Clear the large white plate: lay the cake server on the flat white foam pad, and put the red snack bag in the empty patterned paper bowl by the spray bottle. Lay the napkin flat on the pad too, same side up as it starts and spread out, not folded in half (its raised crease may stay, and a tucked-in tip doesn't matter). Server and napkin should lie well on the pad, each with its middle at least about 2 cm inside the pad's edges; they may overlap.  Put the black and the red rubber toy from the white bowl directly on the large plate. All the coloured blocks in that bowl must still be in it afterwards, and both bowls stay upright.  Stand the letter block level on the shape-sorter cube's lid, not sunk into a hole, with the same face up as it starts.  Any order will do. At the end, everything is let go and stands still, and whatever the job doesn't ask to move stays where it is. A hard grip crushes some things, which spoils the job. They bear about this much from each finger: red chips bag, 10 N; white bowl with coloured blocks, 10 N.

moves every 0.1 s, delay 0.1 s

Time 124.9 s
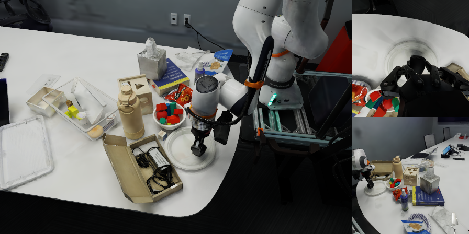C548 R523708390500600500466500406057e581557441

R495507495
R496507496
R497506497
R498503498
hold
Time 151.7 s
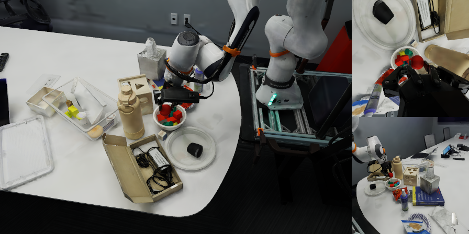C548 R489685426476597506404477484047e588550456

R497500499
R497500499
R497500499
hold
hold
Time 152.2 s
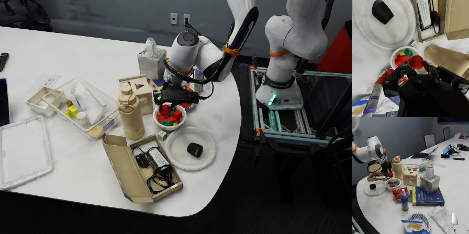C548 R488685426476597506404477484047e587550456

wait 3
R505500495499500499500
R510500490499499497500
R522502478498499494500
R532503469497499490500
R540509461497499487500
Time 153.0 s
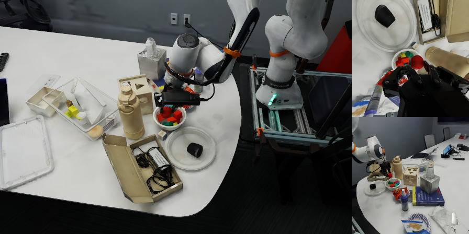C548 R491686422478597505404479483047e587551455

R544513458496498485500
R539521463496497486500
R533528468497497488500
R523533478498497490500
R516536484498498492500
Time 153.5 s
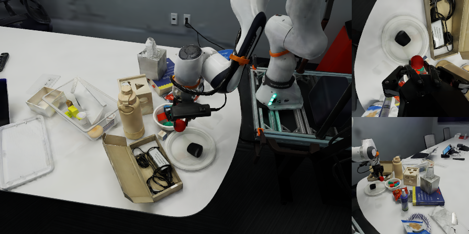C548 R505693408493600501402493483047e586552451

R509533489499498495500
R504530492498498497500
R501525493
R500520494
R499515496
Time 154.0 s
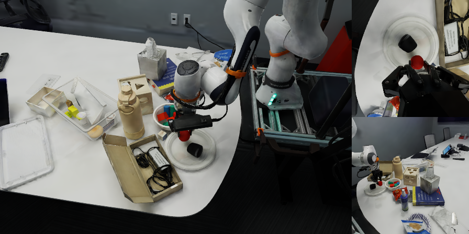C548 R509704406499600501402499483047e580556446

R499512496
R499507497
R499504497
R499501497
R500500497
